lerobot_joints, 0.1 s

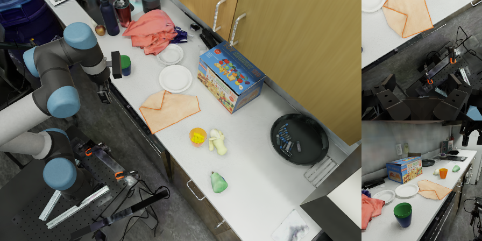R joints -204 -116 100 -76 -89 17, 332 3 325, 3 0 -100, -66 -75 -2, 85. Camera 106 -534 1120, 34 29 -89, 64 -76 0
{"j1.pos": -203.8, "j2.pos": -115.8, "j3.pos": 100.3, "j4.pos": -76.3, "j5.pos": -89.2, "j6.pos": 17.3, "grip.pos": 100}

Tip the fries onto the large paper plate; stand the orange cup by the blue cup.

{"j1.pos": -204.5, "j2.pos": -115.0, "j3.pos": 100.8, "j4.pos": -78.4, "j5.pos": -89.1, "j6.pos": 16.7, "grip.pos": 100}
